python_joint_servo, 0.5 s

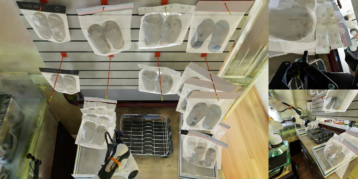R joints -55 -37 71 -153 145 136 -9, 540 151 226, 83 42 -37, 50 -24 83, 75. Camera -16 2 1504, 59 2 -80, 3 -100 0
arm.servo_j([-0.955, -0.643, 1.233, -2.668, 2.529, 2.377, -0.157])
arm.gripper.move(0.075)

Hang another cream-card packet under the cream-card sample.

arm.servo_j([-1.141, -0.570, 1.390, -2.555, 2.496, 2.397, -0.149])
